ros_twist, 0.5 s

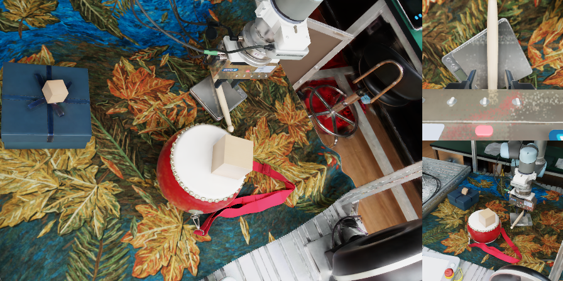R 463 157 57, 0 0 -100, -15 -99 0, 39. Camera 800 -370 761, -25 51 -83, 38 84 40

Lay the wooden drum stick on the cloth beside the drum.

twist: {linear: {x: -0.002, y: 0.001, z: -0.002}, angular: {x: 0.00, y: 0.00, z: 0.00}}
gripper: {position: 0.040}
